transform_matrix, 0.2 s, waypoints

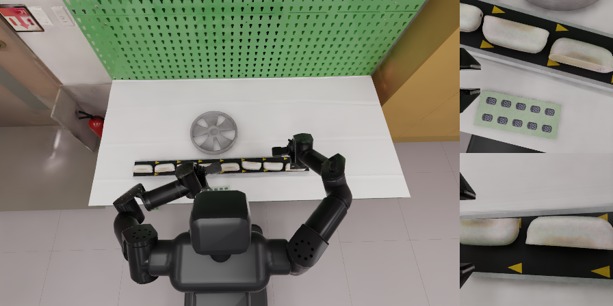R 498 -389 120, -1 -16 -99, 100 0 -1, 65. L 398 114 127, 17 -13 -98, -95 -28 -13, 20. Camera -23 -20 1427, 40 -1 -92, 0 -100 1
right matrix: -0.003 1.000 -0.005 0.498 0.987 0.002 -0.162 -0.389 -0.162 -0.005 -0.987 0.120; gripper: 0.065
left matrix: 0.255 -0.952 0.170 0.398 -0.952 -0.278 -0.130 0.114 0.171 -0.129 -0.977 0.127; gripper: 0.020

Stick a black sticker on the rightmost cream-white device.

right matrix: -0.003 1.000 -0.006 0.497 0.986 0.002 -0.165 -0.392 -0.165 -0.006 -0.986 0.121; gripper: 0.064
left matrix: 0.136 -0.990 0.041 0.381 -0.990 -0.137 -0.034 0.090 0.039 -0.036 -0.999 0.092
